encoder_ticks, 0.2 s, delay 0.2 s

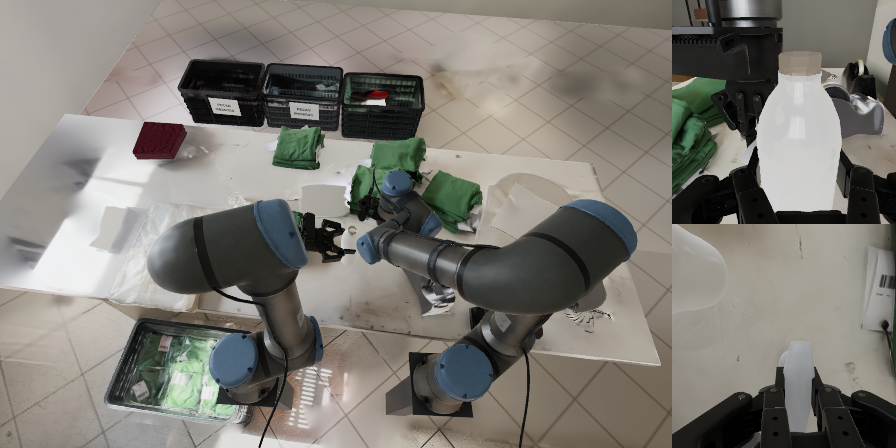R joints -54 -99 -127 -44 90 -36, 430 -112 837, 0 0 -100, 95 -31 0, 21. L joints -70 -100 -141 -81 19 142, 375 -6 907, 8 -97 -21, -100 -8 0, 57. Camera -139 32 1865, 52 1 -86, 5 -100 1
1438,924,603,1544,3076,1639,21,1252,912,449,1125,2269,3669,57

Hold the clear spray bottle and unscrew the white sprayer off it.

1437,920,601,1550,3076,1639,5,1252,912,449,1125,2269,3669,24
